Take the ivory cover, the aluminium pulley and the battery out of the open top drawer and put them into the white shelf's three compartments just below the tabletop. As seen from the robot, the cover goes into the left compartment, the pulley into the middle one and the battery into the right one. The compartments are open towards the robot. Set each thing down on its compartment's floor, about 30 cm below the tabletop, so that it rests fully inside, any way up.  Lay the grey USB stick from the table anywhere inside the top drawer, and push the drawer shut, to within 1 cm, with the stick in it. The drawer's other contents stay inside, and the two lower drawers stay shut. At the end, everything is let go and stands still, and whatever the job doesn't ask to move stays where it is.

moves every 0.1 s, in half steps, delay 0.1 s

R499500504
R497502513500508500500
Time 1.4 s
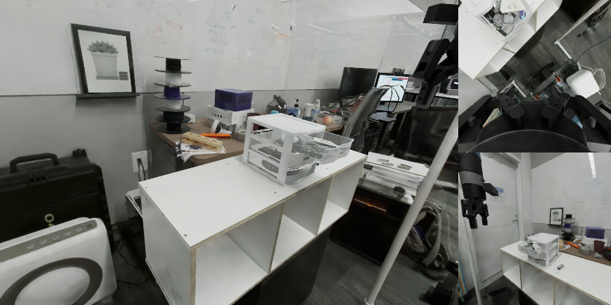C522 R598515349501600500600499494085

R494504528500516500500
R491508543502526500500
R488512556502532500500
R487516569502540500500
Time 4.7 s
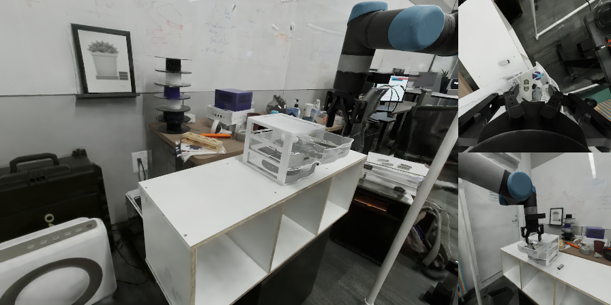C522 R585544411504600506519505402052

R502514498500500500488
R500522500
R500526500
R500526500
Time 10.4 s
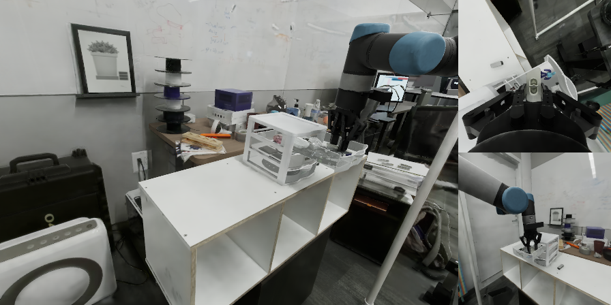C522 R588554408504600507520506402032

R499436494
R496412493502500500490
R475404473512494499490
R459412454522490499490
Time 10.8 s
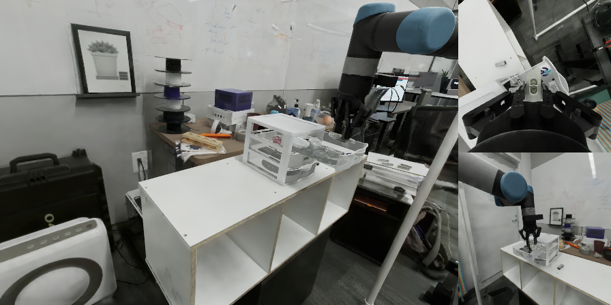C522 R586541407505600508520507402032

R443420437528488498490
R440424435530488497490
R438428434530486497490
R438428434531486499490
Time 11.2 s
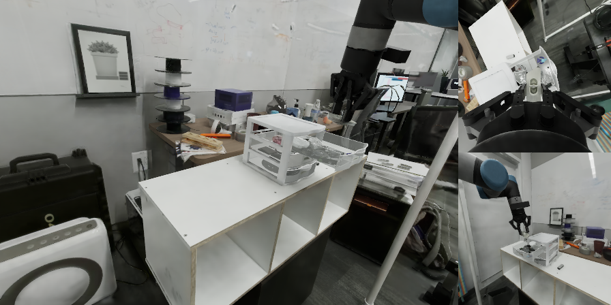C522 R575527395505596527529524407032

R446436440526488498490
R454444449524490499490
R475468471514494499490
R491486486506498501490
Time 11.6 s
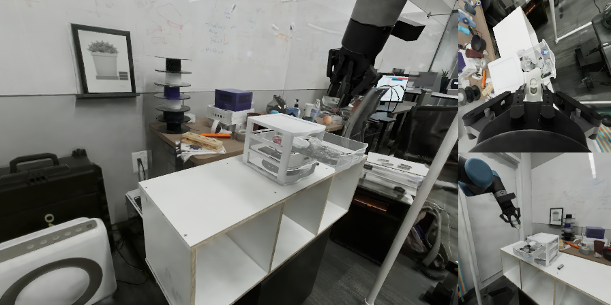C522 R566517386503591541535537414032

hold
hold
R494510499
R475540499
R446584496
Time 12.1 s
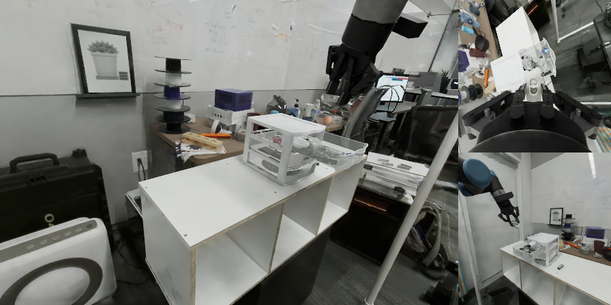C522 R565518386503591541535538414032

R421630487
R405668470500498498490
R398696447
R402714419500496498490
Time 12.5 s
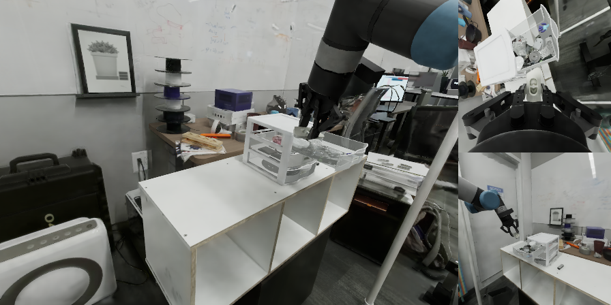C522 R548547381503591541536537414032

R413722396
R435720375502496500490
R457708364
R482686363504496499490
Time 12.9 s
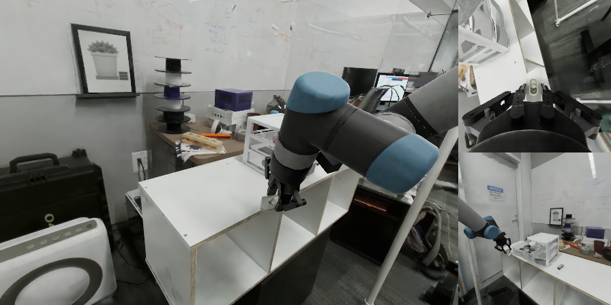C522 R535586360502591542537538416032

R500658371
R512626389504496499490
R518592414
R515556447
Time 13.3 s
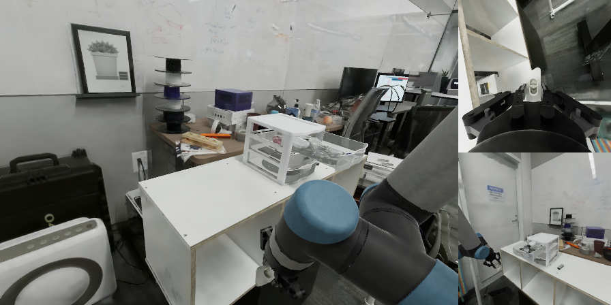C522 R535611339501590544539540417032

R509524475
R503506493
hold
hold
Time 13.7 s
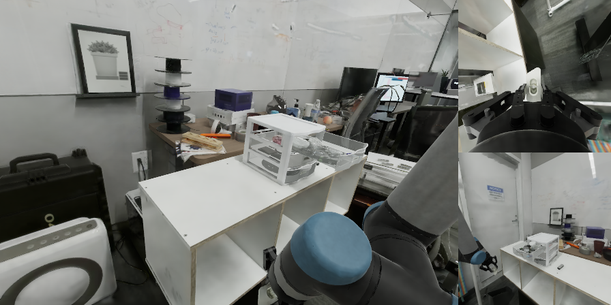C522 R536614336501590544539540417032

hold
R490510512
R461536544503496503490
R425574586504492507490
R403612624506488509490
R404640647506488509490
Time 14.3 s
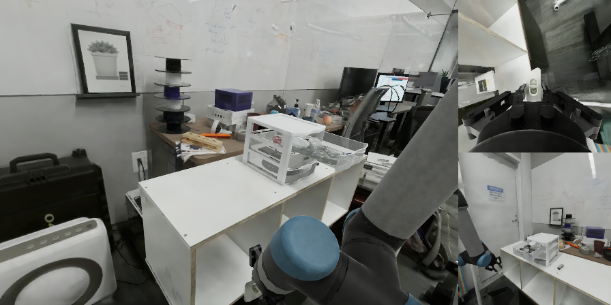C522 R525625349496589546541543420032

R421654649508486510490
R444652635508488510490
R469630607510490506490
R487588569507494503490
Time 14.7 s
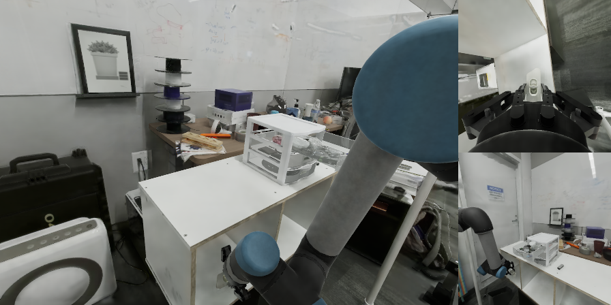C522 R513653373487586550545550426032

R497540531
R500510510
R501498504
R499498504
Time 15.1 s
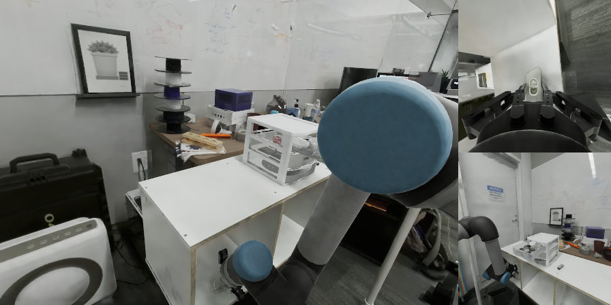C522 R513658377486585551545551427032

hold
hold
hold
R500500500500500500514
R500498500500500500514
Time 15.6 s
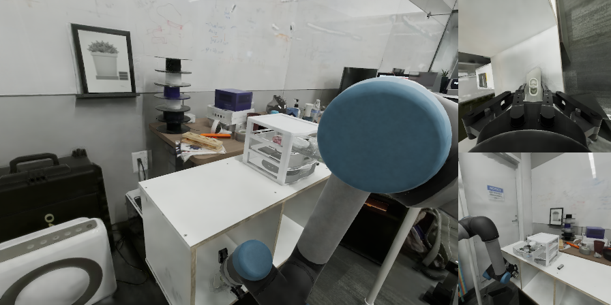C522 R512658377486585551545551427032

R500498500500500500514
R500500500500500500508
hold
hold
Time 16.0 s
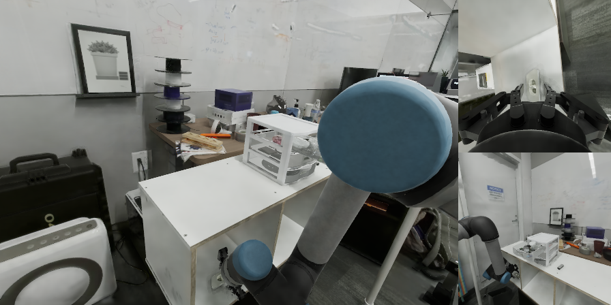C522 R512657377486585551545551427046

hold
R505478487
R508456474
R525424455500500502500
R537408447
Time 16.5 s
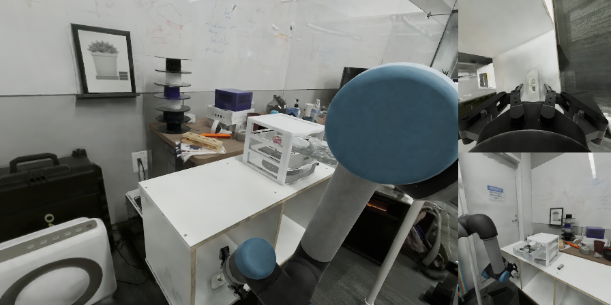C522 R515651373486585551545551427046

R557398444501498506500
R562402449501498506500
R570402458499498506495
R572400463497500505495
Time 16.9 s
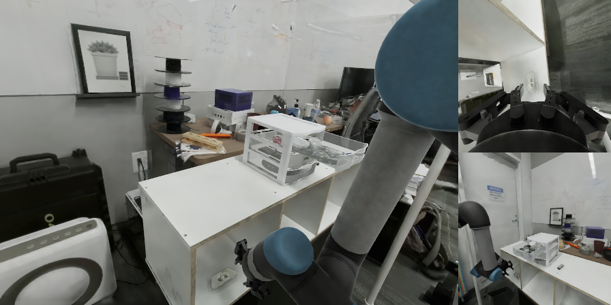C522 R526633363484585551545552427046

R569394478495500503492
R563390488492500502500
R554384504490498500494
R550382511489498498500
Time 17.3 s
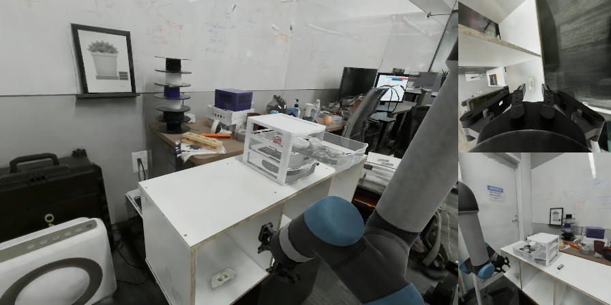C522 R538614361482587546544549425037

R542380521487498497494
R539380526485500495500
R534380531485500495500
R532380534484498493500
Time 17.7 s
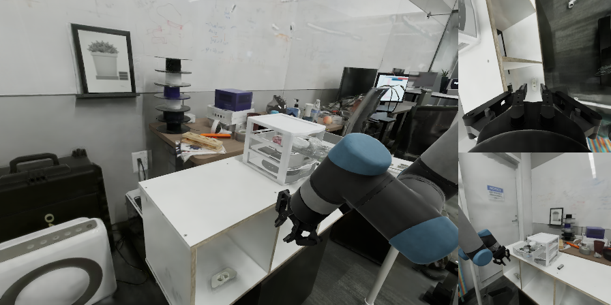C522 R546592365485591538546540421032

R529380539484498493500
R530380541482498494500
R530382544484500493500
R531382546484498493500
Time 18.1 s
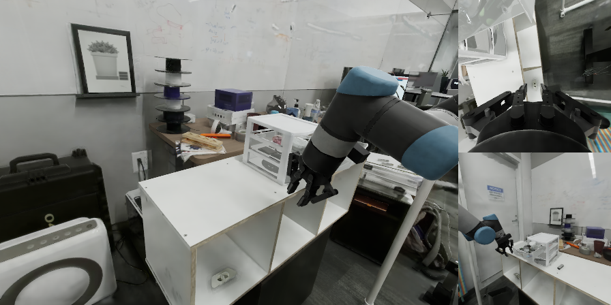C522 R552571372489596527549529418032

R534384550484498493500
R536386551482498494500
R544394558482498494500
R549400563482498492500
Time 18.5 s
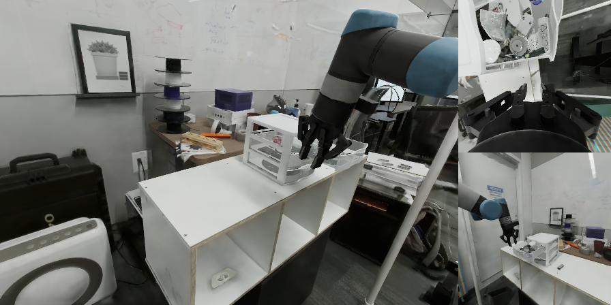C522 R558550381493599516551517415032

R561412570482498492500
R566420573482498492500
R565434570482498494500
R559440563484498493500
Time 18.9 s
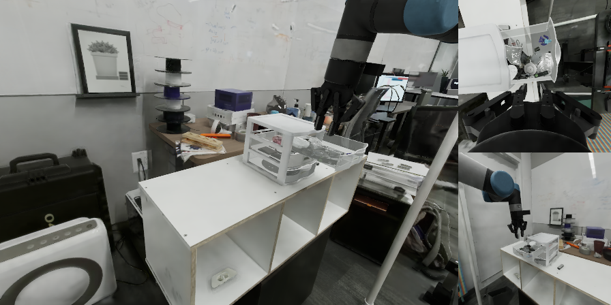C522 R570535394498600504552504415032

R535466537491500496500
R514486515
hold
hold
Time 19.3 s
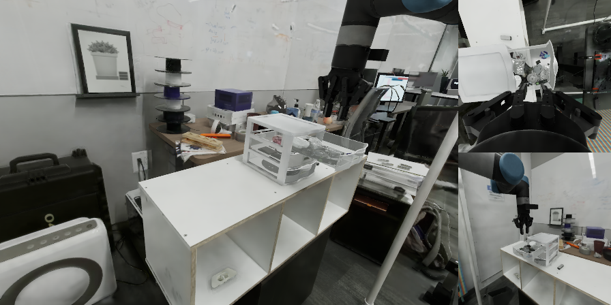C522 R574531399500600500552500415032

hold
R495528503500496500500
R489586507500490500500
R485638505500484498500
R487626499500484498500
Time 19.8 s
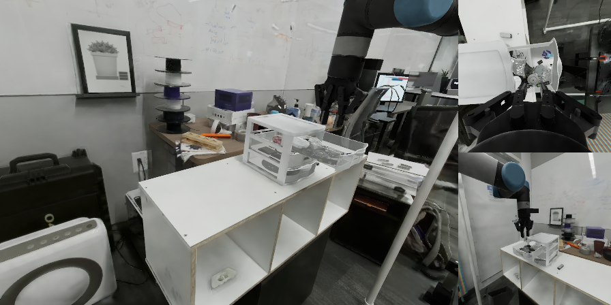C522 R573543400500600500557500418032

R493568495500490498500
R497520497
hold
hold
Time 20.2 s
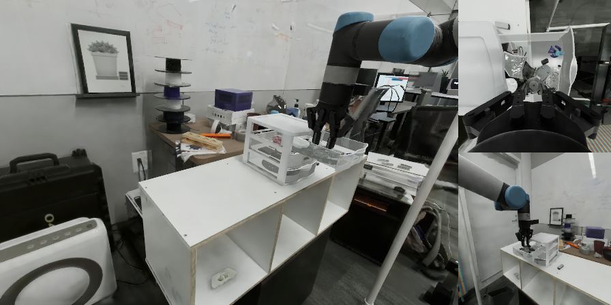C522 R572552400500600500560500420032

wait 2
R500510498
R502518498498500502500
R502522498
R500518500
R500512500
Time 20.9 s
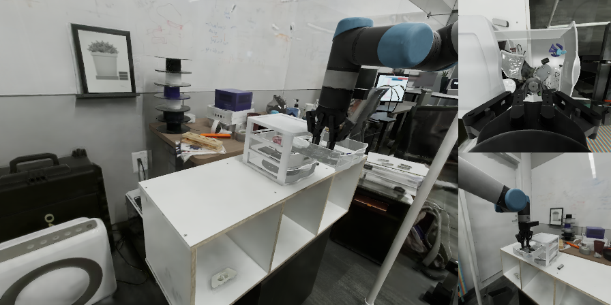C522 R572555399499600500560500420032

R500510500
R502506500
hold
R502502500500500500469
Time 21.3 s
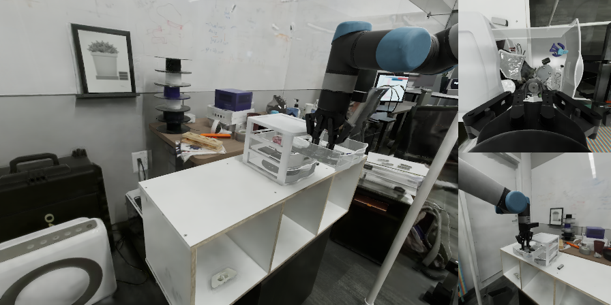C522 R572556399499600499560500420032

R502502500500500500469
R502500500500500500470
R502498498500500498478
R500498500500500500478
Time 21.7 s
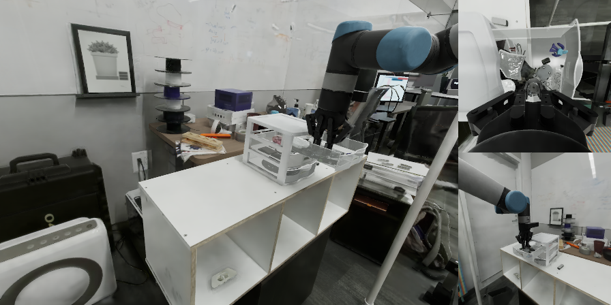C522 R572556399500600500560500420022

R500498500500500500478
hold
hold
hold
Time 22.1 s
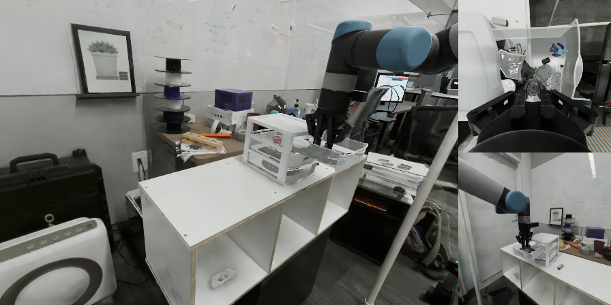C522 R572556399500600500560500420022

hold
R502482500
R502464500
R505430503
R510410508
R535402527504500507490
